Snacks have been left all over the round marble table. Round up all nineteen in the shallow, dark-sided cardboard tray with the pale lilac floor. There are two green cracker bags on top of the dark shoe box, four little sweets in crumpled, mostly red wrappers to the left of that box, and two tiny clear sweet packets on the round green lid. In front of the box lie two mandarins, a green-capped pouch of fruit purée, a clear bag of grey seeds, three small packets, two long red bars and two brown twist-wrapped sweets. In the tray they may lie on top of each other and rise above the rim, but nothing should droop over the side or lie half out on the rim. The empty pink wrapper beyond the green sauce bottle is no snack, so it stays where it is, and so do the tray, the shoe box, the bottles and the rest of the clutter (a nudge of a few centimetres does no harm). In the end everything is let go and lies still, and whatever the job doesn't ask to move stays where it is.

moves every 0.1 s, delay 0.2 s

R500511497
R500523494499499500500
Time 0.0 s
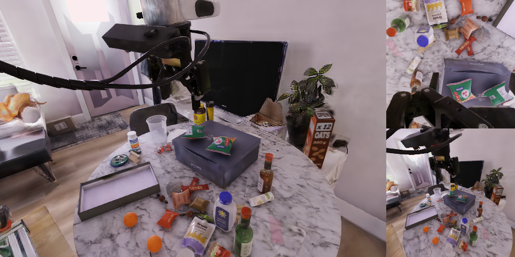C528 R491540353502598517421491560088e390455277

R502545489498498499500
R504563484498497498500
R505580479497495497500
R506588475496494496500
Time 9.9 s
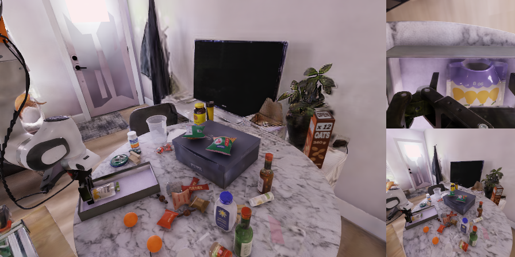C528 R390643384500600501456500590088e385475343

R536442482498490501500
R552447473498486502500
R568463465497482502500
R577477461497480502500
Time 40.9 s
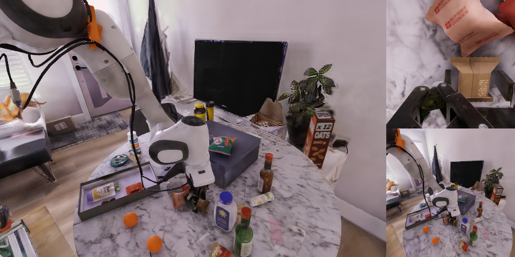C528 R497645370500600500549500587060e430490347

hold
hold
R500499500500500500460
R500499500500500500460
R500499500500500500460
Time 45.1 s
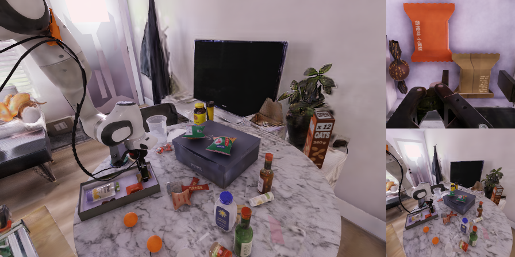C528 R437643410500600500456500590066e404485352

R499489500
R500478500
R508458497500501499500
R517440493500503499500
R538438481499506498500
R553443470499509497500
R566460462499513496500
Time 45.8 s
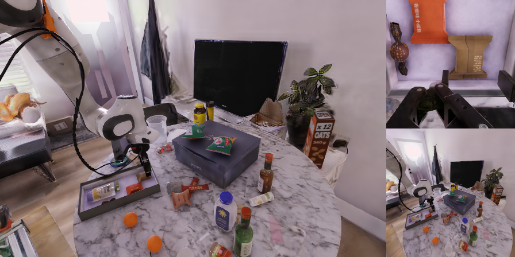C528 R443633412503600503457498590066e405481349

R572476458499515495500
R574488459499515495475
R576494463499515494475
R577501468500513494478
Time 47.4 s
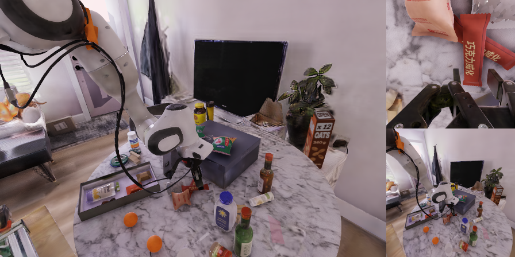C528 R499642390517599502486501599041e426491350

R503507503
R502503503
R502501503
R502500502
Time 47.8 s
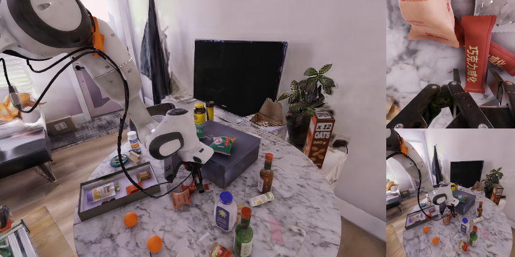C528 R499645390517599502486501599041e428494351

R501499502
R501499502
R501499502
hold
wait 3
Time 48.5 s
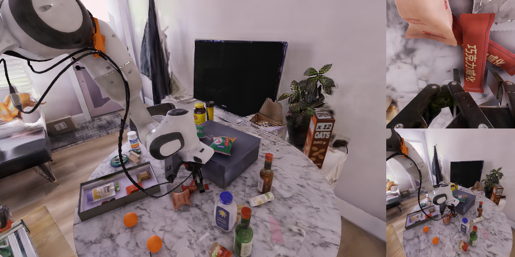C528 R500644391517598502486501599041e428494351

hold
R500501500500500500460
R500502500500500500460
R500501500500500500462
R500501500500500500472
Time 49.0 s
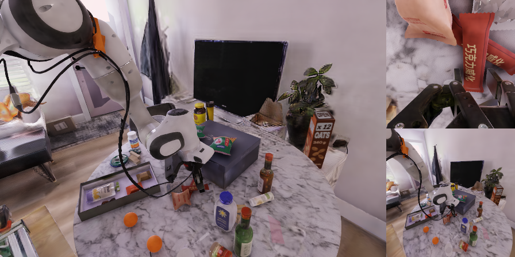C528 R500645391517598502486500599028e428494351

R500501500500500500476
R500501500500500500476
R500489500500500500476
R500476500
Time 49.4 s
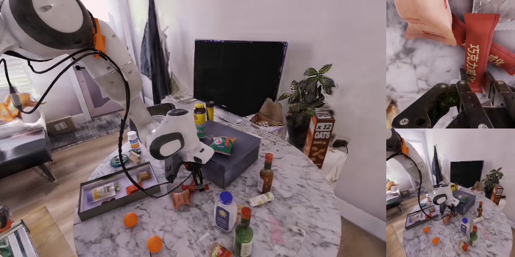C528 R500645391517598502486500599024e428493351

R495455499
R488435498
R462427496499499503490
R436427494498498505490
R411443491497497507490
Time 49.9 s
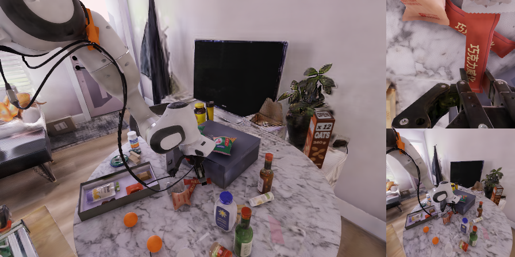C528 R502633394520598504484499599024e423488348

R397460487497496507490
R391476484497495508490
R392487482496495508490
R396490482496495507490
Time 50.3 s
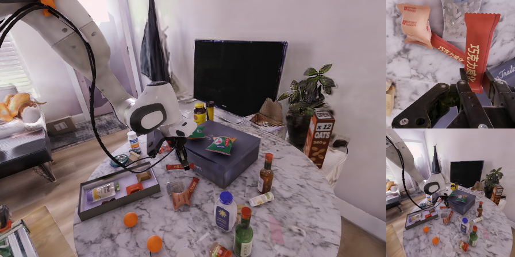C528 R478620398516599505477499597024e410475342

R400491484497494507490
R402490485497494507490
R404490486497494507490
R404491487497494506490
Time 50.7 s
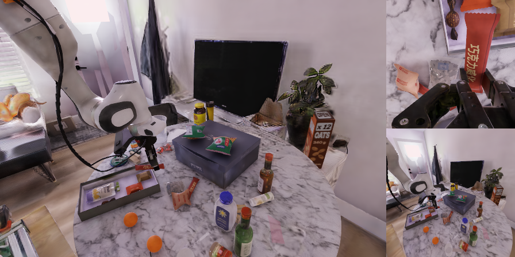C528 R449620398510599503468500595024e400469336

R403492487497494506490
R404500487497495506490
R406506487496496506490
R425521487497498505490
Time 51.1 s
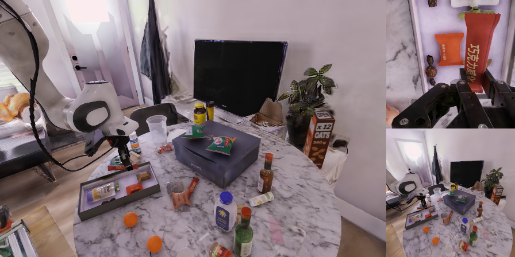C528 R421620399505600503459499591024e393466333

R444533488497499503490
R472537489
R491538490
R502531494
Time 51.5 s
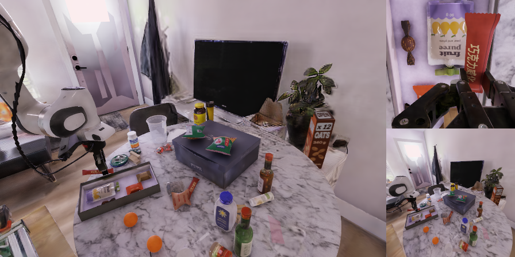C528 R400627398500600501455499589024e389468335

R505523498
R504513500
R502506500
hold
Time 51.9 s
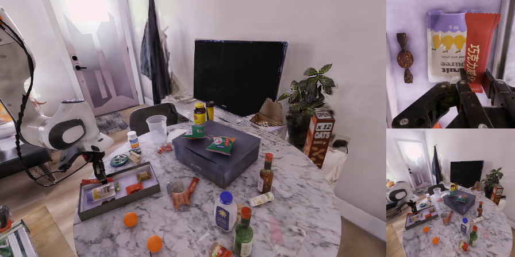C528 R400635396501600500456500590024e387473341

hold
R499499498
R500500497
R500500497500501500514
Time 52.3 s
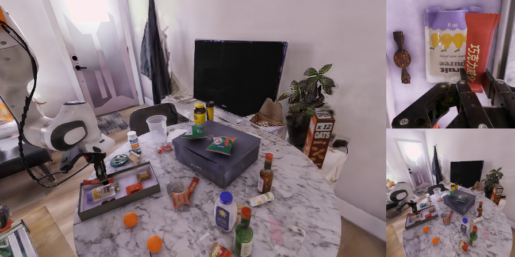C528 R400636397500600500456500590024e388474343

R500500497500501500514
R500500497500500500514
R500500497500500500508
R500500497
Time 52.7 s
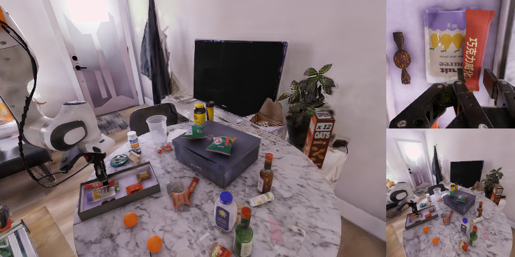C528 R400636397500600500456500590039e388474343

R500500497
R500500498
R500499498
hold
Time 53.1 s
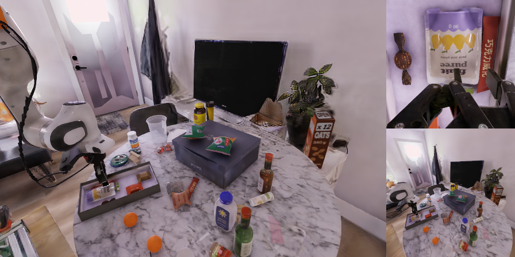C528 R400636396500600500456500590039e388474343

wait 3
R500487500
R500476500
R519466495499501500500
R536460488499502501500
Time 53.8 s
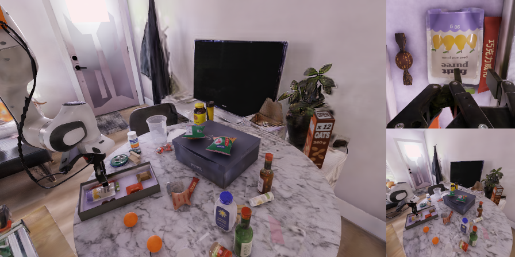C528 R400635397501600501456499590039e388473341

R558466480498504501500
R573474474497504502500
R582484470497504502500
R586490470497504502500
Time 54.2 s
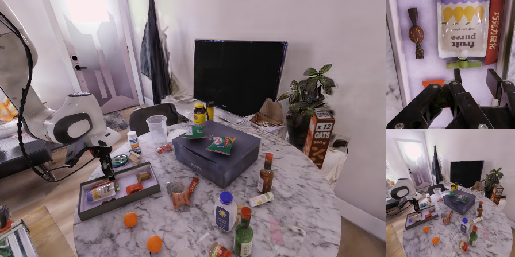C528 R415627395502600502460499591039e393468336

R585494472497504502525
R583495475498504502525
R582496479498504502523
R583497483498504503513
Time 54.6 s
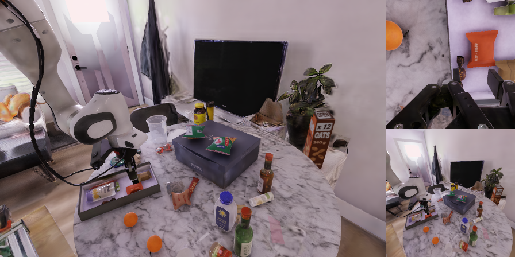C528 R443625385502600501465500593050e404467333

R581501485498504503500
R579505487498503502500
R563511491498502502500
R548516495498501502500
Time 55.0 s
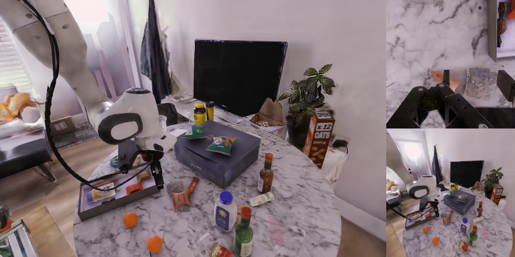C528 R467623377502600502469499595063e413468331

R527515501498500502500
R512512505498500503500
R503509508498500503500
R500505508498500503500
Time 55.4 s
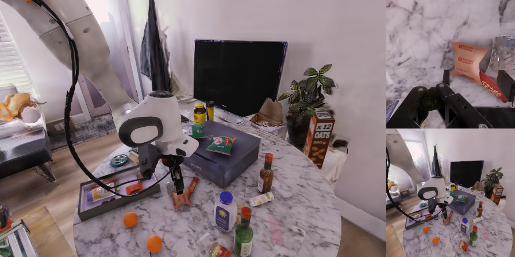C528 R479626374502600501471500596063e419471333

R501503507
R501503506
R502502504
R502502502
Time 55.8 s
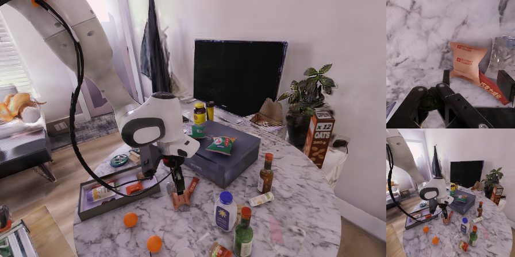C528 R479627375501600501470500595063e420472334

R502502500
R501501499
hold
hold
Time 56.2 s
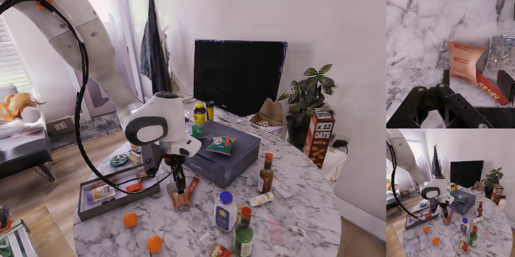C528 R480628376499600500470500595063e420473335

hold
hold
hold
hold
hold
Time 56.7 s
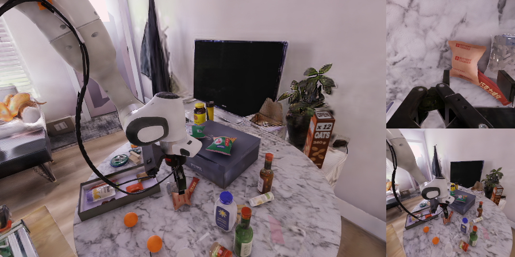C528 R480628376500600499470500595063e420473336

hold
hold
hold
R500511497500502500500
